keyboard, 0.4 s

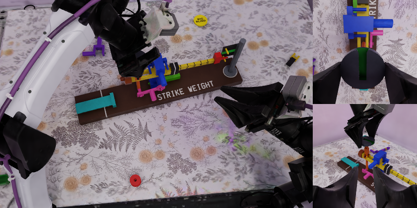R 136 533 268, -82 -25 52, 54 0 84, 26. L -55 600 396, 48 86 15, 27 2 -96, 64. Camera 813, -1 91 42, 100 1 0

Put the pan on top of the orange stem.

L> f1 x40
